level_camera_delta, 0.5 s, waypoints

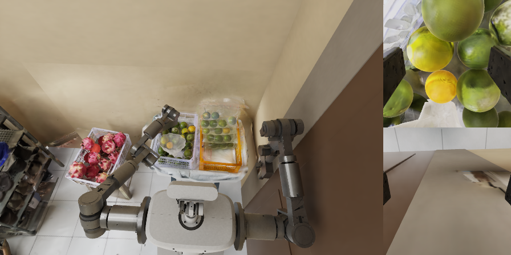R 467 1307 562, 1 100 4, 9 -4 100, 94. L -180 1323 871, -8 99 8, 84 3 54, 67. Camera 1447, 1 82 57, 100 -1 0

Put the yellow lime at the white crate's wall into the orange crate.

R500500500 L496523499498501500499
